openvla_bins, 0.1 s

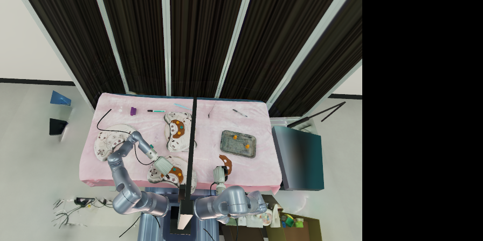R 290 347 1358, 47 19 86, -44 -80 41, 41, tips -22 91 124, -37 127 140, -40 79 98, -50 82 79, -68 78 74. L -111 334 1317, -6 56 83, 73 59 -35, 39, tips -9 88 121, 6 125 141, 15 78 86, 28 81 72, 46 79 68. Camera 1382, 3 -51 -86

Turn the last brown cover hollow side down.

127 126 125 126 117 137 54 128 128 128 128 128 128 128 128 128 128 128 128 128 128 128 130 128 127 133 137 137 113 128 128 128 128 128 128 128 128 128 128 128 128 128 128 128
